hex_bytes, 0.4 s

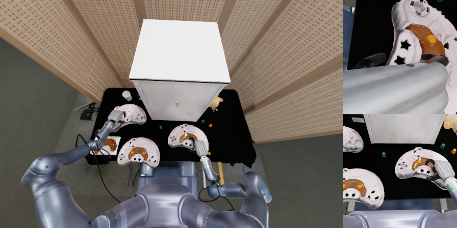R 159 826 71, -61 78 14, 1 -17 99, 67, tips 4 95 120, -6 151 141, -14 88 86, -30 82 72, -47 87 67. L -378 807 275, 20 98 -3, -6 4 100, 35, tips -14 105 116, -4 133 140, 8 84 88, 24 83 75, 41 91 65. Camera 901, 2 93 37, 100 -2 0

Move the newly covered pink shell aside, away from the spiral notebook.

5E57B65E975D7CD8D2C4380080080080080080080080080080080080080080080080080080080080080094C800800800800800800800800800800800800800800800
